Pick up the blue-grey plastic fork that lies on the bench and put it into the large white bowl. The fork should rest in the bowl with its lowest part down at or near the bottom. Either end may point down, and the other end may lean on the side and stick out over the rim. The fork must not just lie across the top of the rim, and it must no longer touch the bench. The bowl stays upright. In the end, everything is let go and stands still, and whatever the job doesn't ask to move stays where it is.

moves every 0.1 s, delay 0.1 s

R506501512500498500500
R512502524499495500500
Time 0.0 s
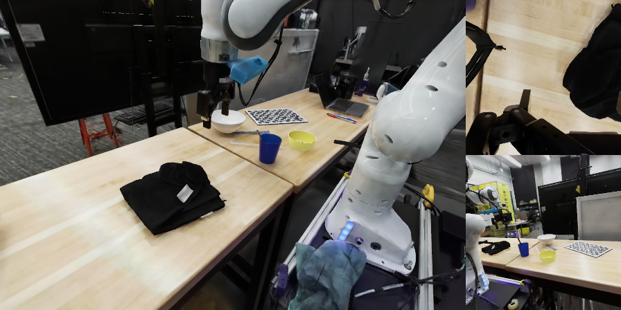C531 R493570401499600509452508413089e600463356

R518502537499493500500
R522502546499492500500
R522502547500491500500
R522502548501491500500
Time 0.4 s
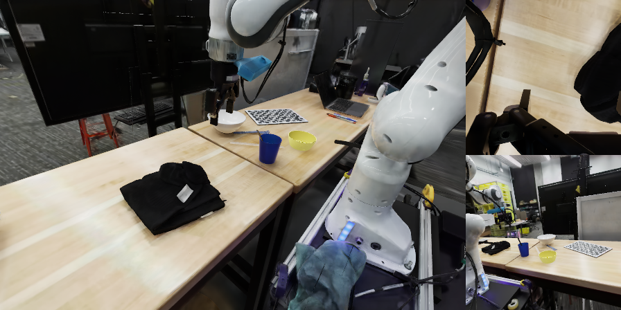C531 R498570409499600507456506410089e600463357

R521503547501490500500
R520503548501490500500
R521504549501490500500
R521504550501490500500
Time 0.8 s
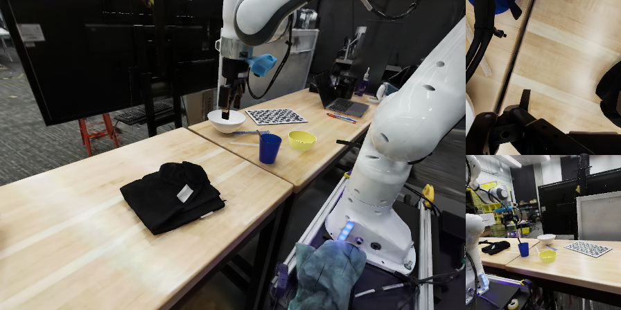C531 R505571424498600506465505407089e601463359

R520503550501490499500
R519502551500489499500
R518501552500489499500
R517501553501490499500
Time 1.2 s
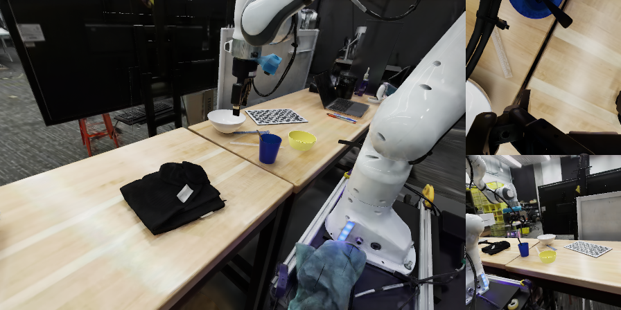C531 R512573436498600504473503404089e599462362

R518501554501490499500
R518501554501490499500
R518501554501490499500
R518502554501490499500
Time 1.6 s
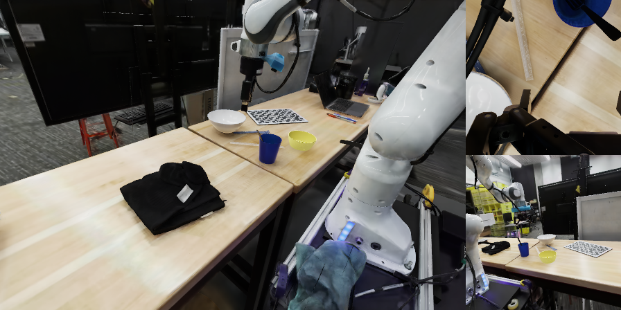C531 R519573449498600503482503402089e596462367

R519503555500490499500
R518503554500490499500
R518506554500490499500
R517508553500490499500
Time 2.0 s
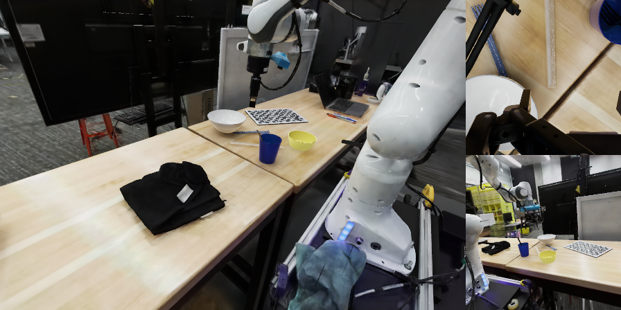C531 R526575463499600503491503400089e592463372

R516510551499490500500
R515514550499490500500
R515518550499491500500
R514521550500491500500
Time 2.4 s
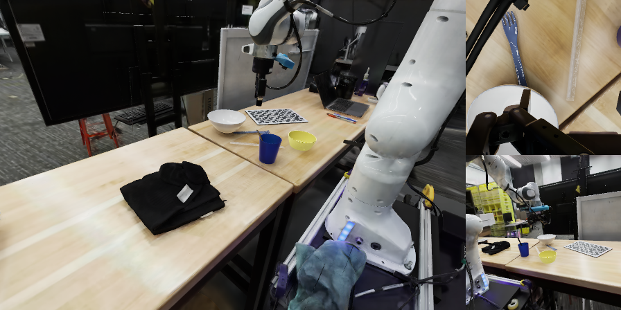C531 R531578473499600502499502400089e588464378

R512524546500491500500
R510524541500492500500
R507522535500493500500
R505519530500494500500
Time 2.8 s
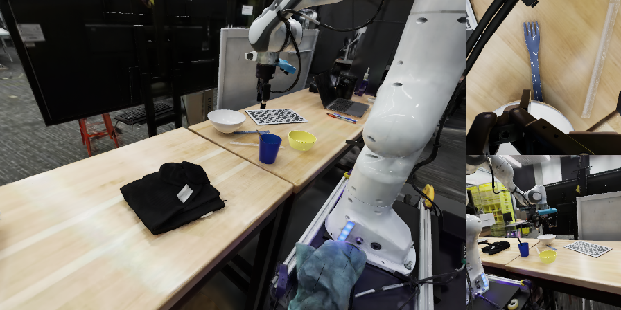C531 R536586484500600500507500400089e581467387

R503514525500495501500
R502511521501496501500
R502509519501496501500
R502507516501497501500
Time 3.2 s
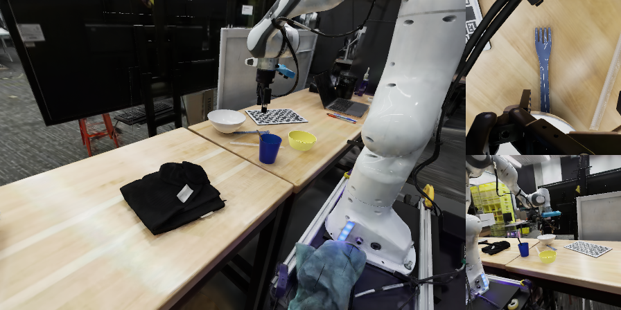C531 R537590488501600499511499401089e578469391

R501507515501497501500
R501506515
R501507515
R501506514501498502500
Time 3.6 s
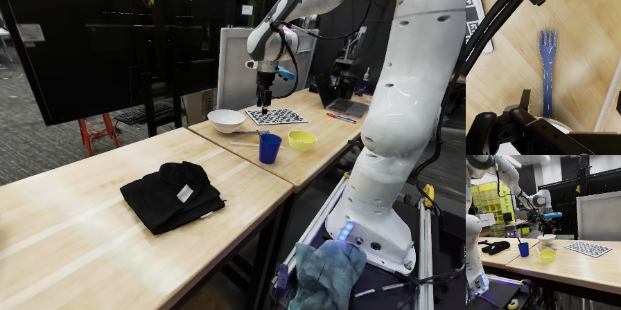C531 R538593490501600499513499401089e576470393

R500503513
R500501512
R499499511
R498498510
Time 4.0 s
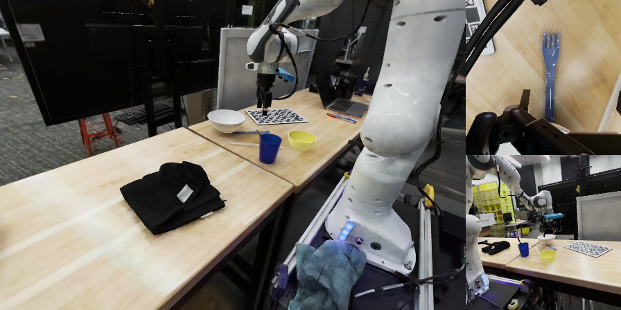C531 R539594491501600499514499401089e575471394

R498498509
R499498509
R499499508
R500500505
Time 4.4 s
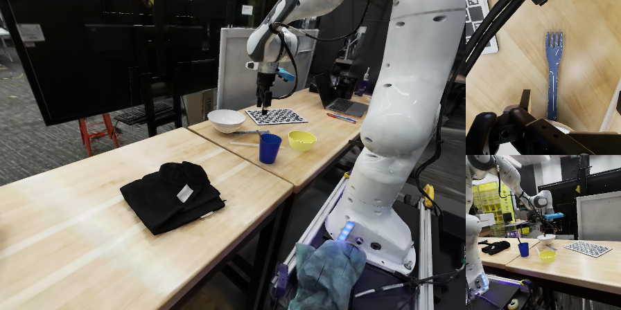C531 R538593493500600500514500401089e575471394

R499501502
hold
hold
hold
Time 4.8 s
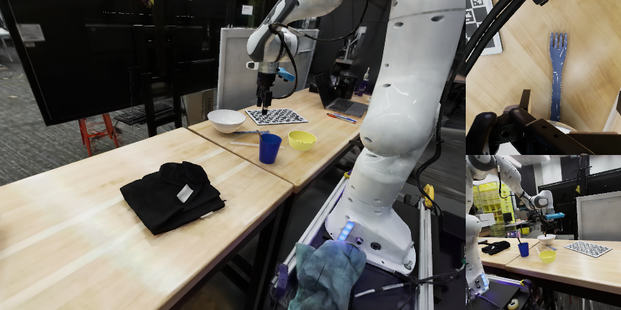C531 R538594493500600500515500401089e575471395

hold
hold
hold
R498509501500500500479
R496520503500500500479
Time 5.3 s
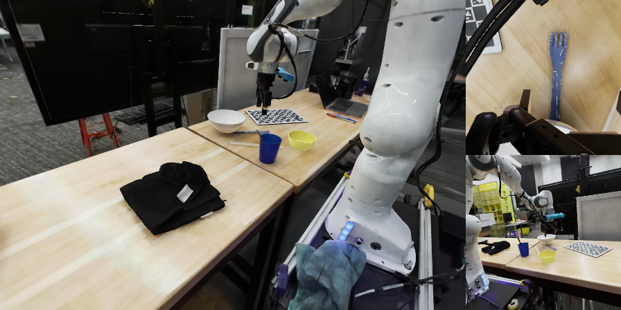C531 R538594493500600500515500401088e575472395

R494533504500500499460
R495542505500499499466
R496535504499499499476
R498532504499499499480
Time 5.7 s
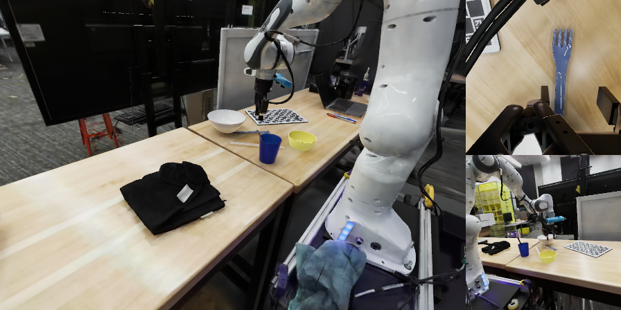C531 R536603494500600500515500401044e571474399

R498526504500499500490
R498522504500499500493
R499515503
R499513502
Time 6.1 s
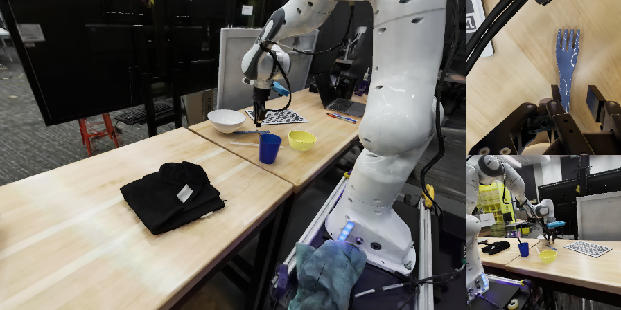C531 R536611494500600500515500401034e568477403

R499511502
R499511502
R499511502
R499509502
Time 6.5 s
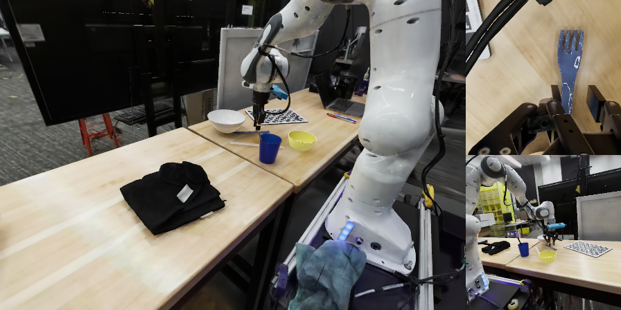C531 R536613495500600500515500401034e567479404

R499509502
R499509502
R499508501
R499506501
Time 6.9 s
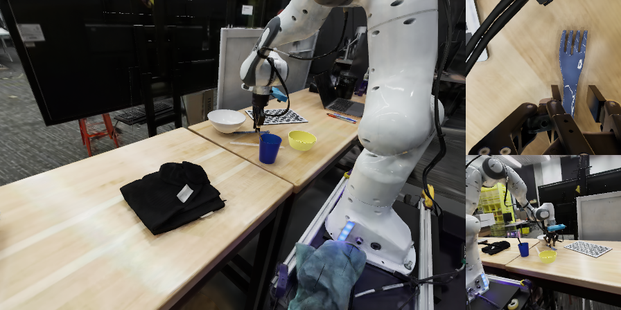C531 R536616495500600500515500401034e567480405

R499503501
hold
hold
hold
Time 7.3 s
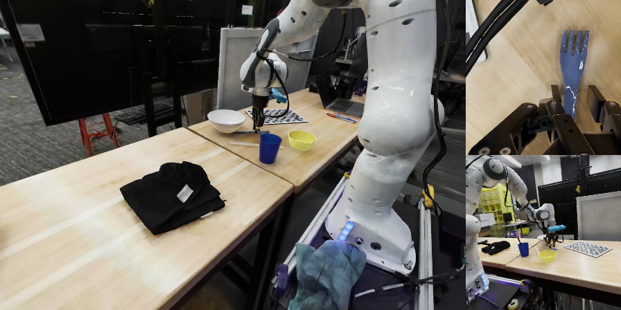C531 R536617495500600500515500401034e566480406

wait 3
R500502500
R500504501
R500504501
R500503501
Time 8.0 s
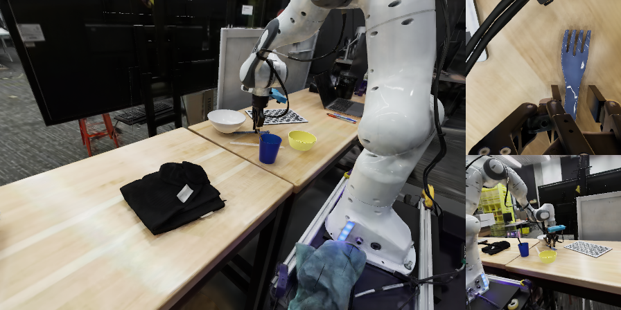C531 R536618495500600500516500401034e566481406

R500502500500500500466
R500500500500500500466
R500500500500500500469
R500499500500500500480
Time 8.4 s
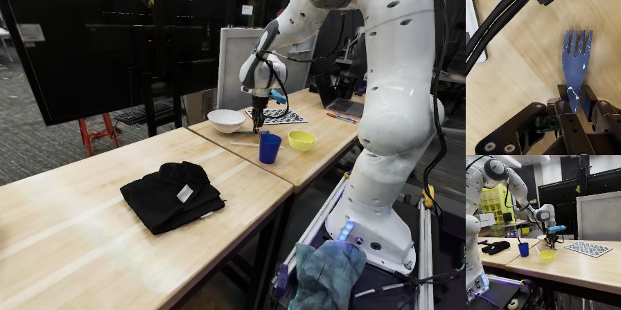C531 R536618495500600500516500401018e566481407

R500500500500500500484
R500500500500500500484
R500500499500500500484
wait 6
R508499501
R516497502
R529493504
R540489504
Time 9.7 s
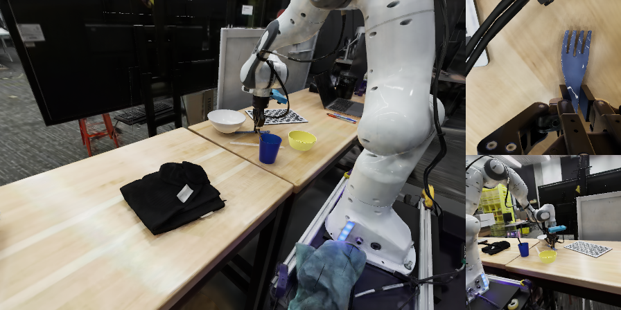C531 R538618496500600500516500401016e567481407

R533489502
R539476500
R543464498
R539445495500502504490
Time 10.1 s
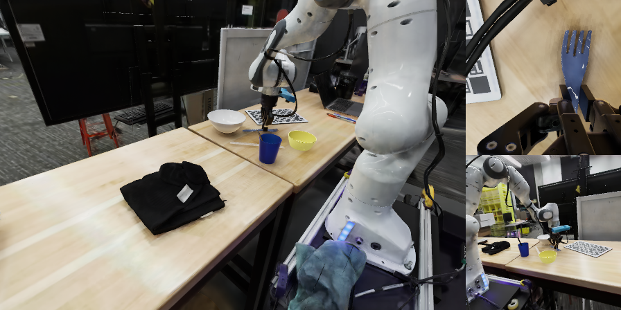C531 R548616500500600501515501401016e570480407

R533430491499505508490
R508424486499508513490
R485424482498509517490
R466441479498509517490
